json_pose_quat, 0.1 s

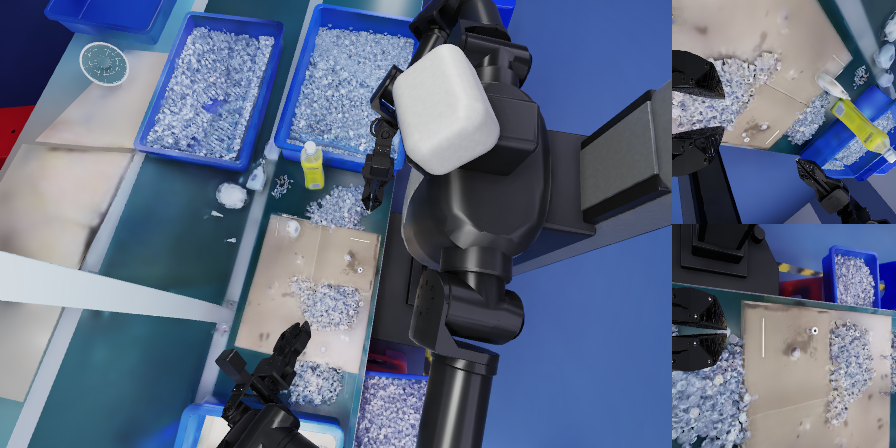R 160 -71 88, 0 56 -83, 100 0 0, 2. L 284 297 137, -21 -81 -54, -72 -25 65, 28. Camera 192 299 1047, 6 -30 -95, -98 -19 0
{"right": {"position": [0.160, -0.071, 0.088], "rotation": [0.207, -0.677, -0.675, -0.209], "gripper": 0.002}, "left": {"position": [0.284, 0.297, 0.137], "rotation": [0.469, 0.782, -0.397, 0.102], "gripper": 0.028}}

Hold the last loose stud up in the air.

{"right": {"position": [0.165, -0.059, 0.094], "rotation": [0.221, -0.675, -0.667, -0.225], "gripper": 0.000}, "left": {"position": [0.281, 0.292, 0.141], "rotation": [0.498, 0.780, -0.365, 0.102]}}
